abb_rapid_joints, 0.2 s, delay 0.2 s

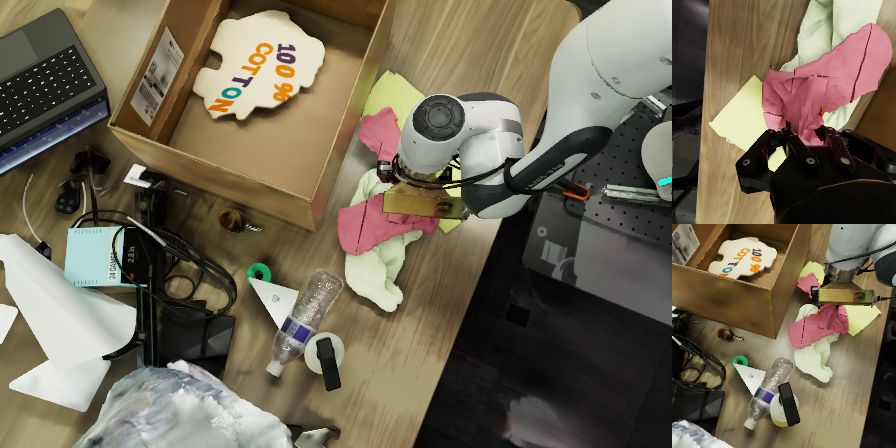R joints 33 30 -4 -131 3 160 97, 450 256 58, -1 0 -100, 95 32 -1, 46. Camera 467 595 1153, 7 -18 -98, -91 -41 1
MoveAbsJ [33.5,29.6,-3.6,-131.3,3.4,160.4,97.5], vmax, fine, tool0;
g_MoveTo 46.0;

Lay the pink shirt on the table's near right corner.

MoveAbsJ [33.7,15.2,-5.7,-131.7,1.5,146.7,96.9], vmax, fine, tool0;
g_MoveTo 0.4;
